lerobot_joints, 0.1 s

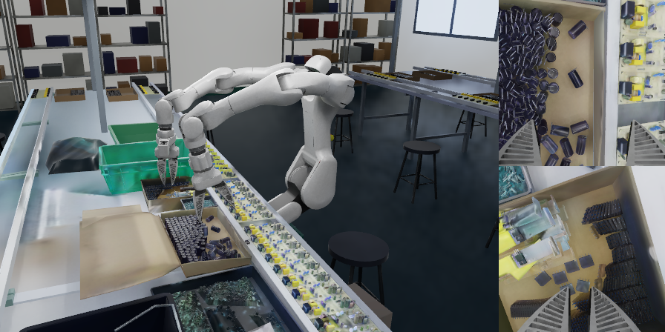R joints 6 -25 -104 -63 23 -53 69, 613 -182 74, 1 0 -100, 95 -30 1, 24. L joints -26 31 136 -68 -41 21 -78, 522 265 115, -24 0 -97, -97 0 24, 119. Camera 912 1686 826, -32 -88 -34, -94 34 0
{"right_j1.pos": 5.8, "right_j2.pos": -24.9, "right_j3.pos": -103.5, "right_j4.pos": -62.5, "right_j5.pos": 23.2, "right_j6.pos": -53.0, "right_j7.pos": 69.1, "right_grip.pos": 20, "left_j1.pos": -25.8, "left_j2.pos": 30.9, "left_j3.pos": 135.9, "left_j4.pos": -68.2, "left_j5.pos": -41.4, "left_j6.pos": 21.5, "left_j7.pos": -78.2, "left_grip.pos": 99}

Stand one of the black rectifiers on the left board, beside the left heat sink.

{"right_j1.pos": 1.0, "right_j2.pos": -16.9, "right_j3.pos": -101.2, "right_j4.pos": -47.3, "right_j5.pos": 24.4, "right_j6.pos": -56.6, "right_j7.pos": 67.4, "right_grip.pos": 21, "left_j1.pos": -25.8, "left_j2.pos": 30.9, "left_j3.pos": 135.9, "left_j4.pos": -68.2, "left_j5.pos": -41.4, "left_j6.pos": 21.5, "left_j7.pos": -78.2, "left_grip.pos": 99}
